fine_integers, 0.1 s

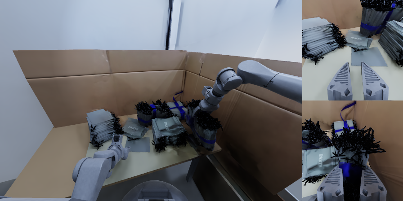R 460 -308 239, 37 2 -93, 3 -100 -1, 80. L 324 210 68, 68 1 -73, 2 -100 0, 49. Base. Camera -116 26 705, 86 1 -51, 1 -100 0
45990,-30817,23870,-30733,-483,-5829,7977,32426,21005,6755,-29147,-213,-11513,4900,0,0,0

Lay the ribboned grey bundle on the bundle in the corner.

45772,-29957,26019,-30806,388,-5651,3895,32436,20990,6762,-29159,-222,-11532,4968,-15,-12,-4
